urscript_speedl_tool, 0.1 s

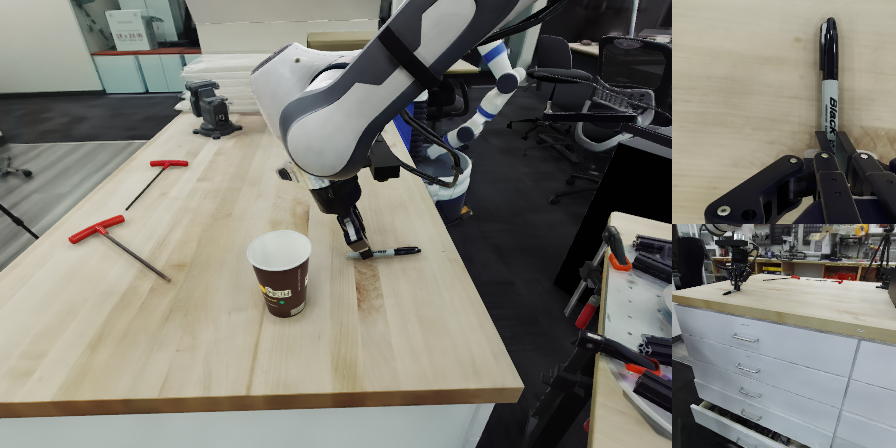R 48 391 493, 38 92 5, 9 1 -100, 10. Camera 408, -1 56 83, 100 1 0

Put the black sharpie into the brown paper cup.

speedl(in_tool([0.042, 0.014, -0.157, 0.00, 0.00, 0.00]), a=5)
rq_move(255)
